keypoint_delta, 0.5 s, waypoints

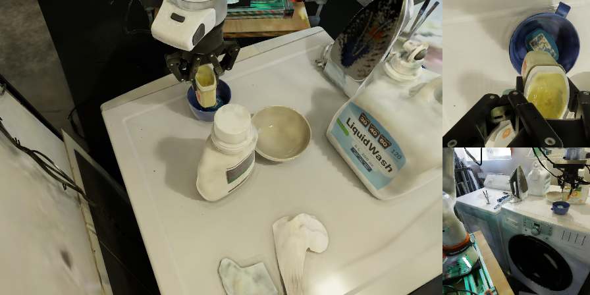R -40 465 397, -2 100 2, 95 1 30, 42. Camera 595, -1 89 46, 100 1 0

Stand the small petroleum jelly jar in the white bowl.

R630498449544500521465499469
